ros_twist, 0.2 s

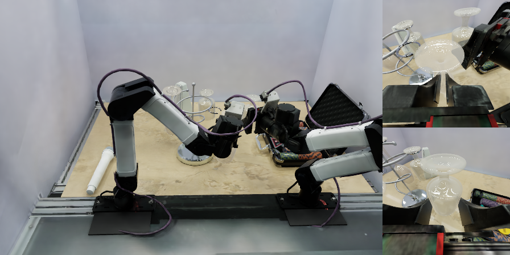R 261 -145 176, 92 39 -3, 39 -92 1, 67. L 181 -52 171, 95 -28 -11, -29 -95 -8, 13. Camera -726 118 761, 85 -3 -53, -3 -100 1

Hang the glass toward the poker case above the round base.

right_twist: {linear: {x: 0.001, y: -0.001, z: 0.002}, angular: {x: 0.00, y: 0.00, z: 0.00}}
right_gripper: {position: 0.055}
left_twist: {linear: {x: 0.004, y: -0.005, z: -0.020}, angular: {x: 0.03, y: 0.01, z: 0.04}}
left_gripper: {position: 0.000}
